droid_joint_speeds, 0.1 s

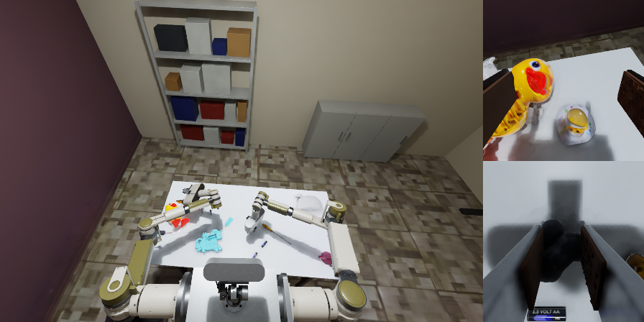R joints -19 77 -77 73 82 17, 437 -106 39, 0 0 -100, 74 -67 0, 25. L joints 22 80 -67 -30 114 -127, 599 368 150, 23 78 -58, 96 -28 0, 80. Camera -73 -5 1317, 65 -1 -76, 1 -100 2

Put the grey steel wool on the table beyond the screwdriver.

[0.23, -0.03, -0.12, 0.21, 0.13, 0.06, 0.88, 0.00, 0.00, 0.00, 0.00, 0.00, 0.00, 0.05]
